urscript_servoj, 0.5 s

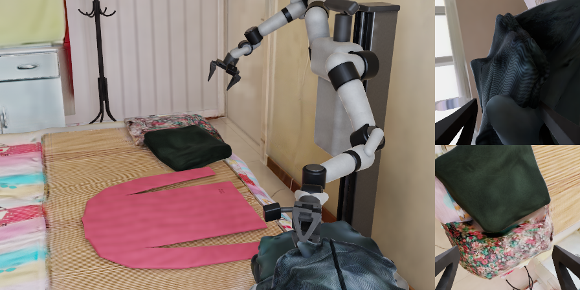R joints -76 114 -91 -113 -1 -1 -31, 270 -490 306, 46 -10 -88, 86 -19 47, 89. L joints -2 43 20 -83 -47 34 -20, 473 692 234, 51 78 -35, -19 -30 -94, 55. Camera 1014 1651 910, -30 -88 -36, -95 33 0
servoj([-1.3281, 1.9915, -1.5843, -1.9761, -0.0164, -0.0157, -0.5375]) # right
rq_move(2) # right
servoj([-0.0402, 0.7465, 0.3499, -1.4523, -0.8191, 0.5916, -0.3481]) # left
rq_move(98) # left

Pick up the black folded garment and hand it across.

servoj([0.3245, 0.8283, 0.5149, -1.9714, -0.8149, 0.7530, -0.5577]) # left
rq_move(33) # left
